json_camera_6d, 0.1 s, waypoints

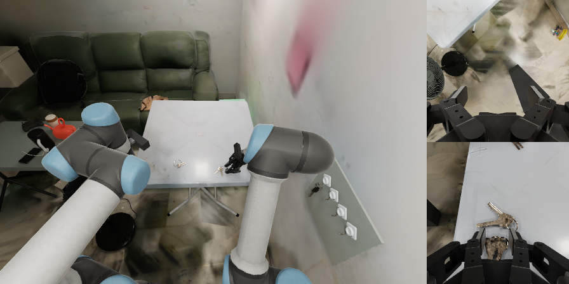R 83 151 1154, -65 53 54, -2 -73 69, 34. L -285 126 704, -1 68 73, 79 46 -41, 85. Camera 975, 1 -68 -73
{"right": {"position": [0.083, 0.151, 1.154], "rotation": [-0.756, -0.442, -0.483, -0.016, -0.725, 0.688], "gripper": 0.034}, "left": {"position": [-0.285, 0.126, 0.704], "rotation": [0.613, -0.575, 0.542, 0.790, 0.457, -0.409], "gripper": 0.085}}

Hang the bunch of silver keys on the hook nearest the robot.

{"right": {"position": [0.084, 0.152, 1.155], "rotation": [-0.755, -0.444, -0.483, -0.014, -0.726, 0.688], "gripper": 0.034}, "left": {"position": [-0.285, 0.126, 0.704], "rotation": [0.613, -0.575, 0.542, 0.790, 0.457, -0.409], "gripper": 0.085}}
